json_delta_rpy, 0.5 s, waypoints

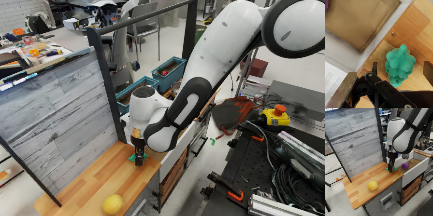R 652 174 22, 9 9 -99, -65 76 1, 71. Camera 299 471 686, 46 -60 -65, -79 -61 0

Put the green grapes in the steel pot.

{"arm": {"position": {"x": 2.0, "y": -2.0, "z": -0.7}, "rotation": {"roll": -0.4, "pitch": -0.2, "yaw": -1.7}, "grip": 0.81}}
